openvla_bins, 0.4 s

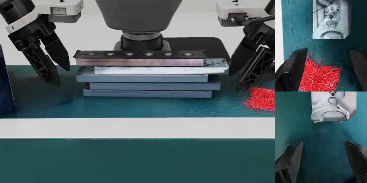R -126 -31 580, 47 80 38, -8 46 -88, 57. L 156 -23 557, -44 79 43, 6 -46 89, 57. Camera 264, -2 -89 -45

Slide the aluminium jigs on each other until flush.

128 128 129 129 127 128 167 128 128 128 128 128 128 169
